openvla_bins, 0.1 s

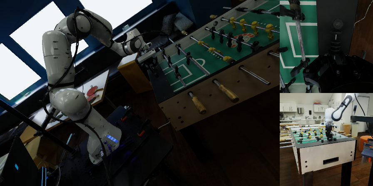R 113 -182 1171, 51 70 50, -86 47 21, 32. Camera 663, -51 -70 -51

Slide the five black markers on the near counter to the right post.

128 129 126 128 128 128 0
